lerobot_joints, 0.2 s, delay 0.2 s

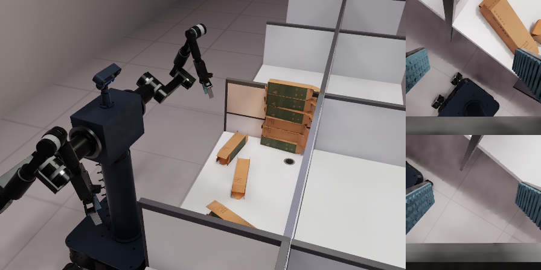R joints 52 1 -105 102 124 -20, 356 -497 252, 29 0 -96, 62 -77 19, 84. L joints -57 1 -106 76 -126 117, 355 492 260, 33 -1 -94, 63 -74 23, 84. Torso joints 27. Base. Head 0 30. Camera 1124 -1257 1304, -35 75 -56, 91 42 0
{"right_j1.pos": 52.5, "right_j2.pos": 1.4, "right_j3.pos": -104.9, "right_j4.pos": 101.6, "right_j5.pos": 123.6, "right_j6.pos": -20.1, "right_grip.pos": 100, "left_j1.pos": -57.4, "left_j2.pos": 0.9, "left_j3.pos": -106.0, "left_j4.pos": 76.4, "left_j5.pos": -125.8, "left_j6.pos": 116.5, "left_grip.pos": 100, "t1.pos": 27.0, "forward.pos": 0.0, "left.pos": 0.0, "turn_left.pos": 0.0, "pan.pos": 0.0, "tilt.pos": 30.0}

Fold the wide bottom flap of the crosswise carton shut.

{"right_j1.pos": 52.5, "right_j2.pos": 1.4, "right_j3.pos": -104.9, "right_j4.pos": 101.6, "right_j5.pos": 123.6, "right_j6.pos": -20.1, "right_grip.pos": 100, "left_j1.pos": -57.4, "left_j2.pos": 0.9, "left_j3.pos": -106.0, "left_j4.pos": 76.4, "left_j5.pos": -125.8, "left_j6.pos": 116.6, "left_grip.pos": 100, "t1.pos": 27.0, "forward.pos": 17.9, "left.pos": -9.1, "turn_left.pos": -0.3, "pan.pos": 0.0, "tilt.pos": 30.0}
